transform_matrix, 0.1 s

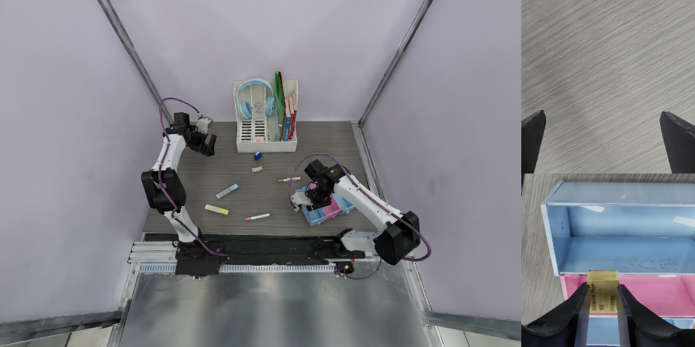R 164 -209 133, -8 17 -98, 94 34 -1, 21. L 448 301 164, 51 -31 -80, -50 -87 2, 88. Camera -167 10 966, 50 2 -86, 0 -100 -3
right matrix: -0.335 0.939 -0.076 0.164 0.924 0.343 0.170 -0.209 0.186 -0.013 -0.982 0.133; gripper: 0.021
left matrix: 0.701 -0.498 0.511 0.448 -0.391 -0.867 -0.309 0.301 0.596 0.017 -0.803 0.164; gripper: 0.088

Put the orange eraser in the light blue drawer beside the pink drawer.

right matrix: -0.329 0.941 -0.079 0.160 0.922 0.338 0.188 -0.211 0.204 -0.011 -0.979 0.122; gripper: 0.000
left matrix: 0.700 -0.498 0.511 0.447 -0.391 -0.867 -0.310 0.300 0.597 0.017 -0.802 0.164
